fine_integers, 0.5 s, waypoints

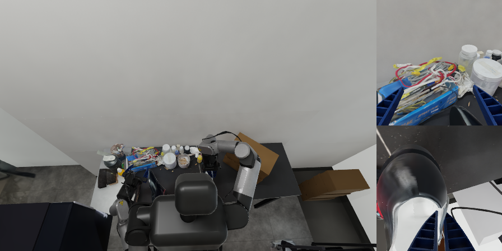R 270 -186 160, -40 -20 -89, -8 -96 25, 7. L 340 311 195, 92 -28 -26, -29 -96 0, 102. Camera -86 12 1352, 55 -3 -84, -4 -100 1
27029,-18589,15996,28420,-1887,-5794,739,33963,31144,19467,23383,-3502,17860,10220

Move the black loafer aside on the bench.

27485,-18465,21380,28464,-1883,-5783,0,33963,31144,19467,23383,-3502,17860,10220
